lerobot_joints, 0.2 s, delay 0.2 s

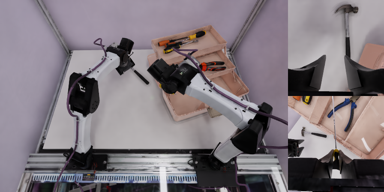R joints 49 93 92 -65 46 85, 313 -93 249, 73 -26 -64, -57 -74 -35, 14. L joints -21 125 109 -45 -18 -56, 497 137 113, 55 14 -83, 55 -80 23, 49. Camera -126 11 858, 51 2 -86, 1 -100 -2
{"right_j1.pos": 48.7, "right_j2.pos": 93.4, "right_j3.pos": 91.8, "right_j4.pos": -65.1, "right_j5.pos": 45.5, "right_j6.pos": 85.1, "right_grip.pos": 16, "left_j1.pos": -21.1, "left_j2.pos": 125.5, "left_j3.pos": 108.8, "left_j4.pos": -45.3, "left_j5.pos": -18.4, "left_j6.pos": -55.6, "left_grip.pos": 53}

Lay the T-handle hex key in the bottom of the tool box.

{"right_j1.pos": 34.9, "right_j2.pos": 93.4, "right_j3.pos": 87.1, "right_j4.pos": -74.8, "right_j5.pos": 45.2, "right_j6.pos": 104.0, "right_grip.pos": 0, "left_j1.pos": -24.8, "left_j2.pos": 137.7, "left_j3.pos": 122.6, "left_j4.pos": -43.8, "left_j5.pos": -25.0, "left_j6.pos": -67.8, "left_grip.pos": 54}
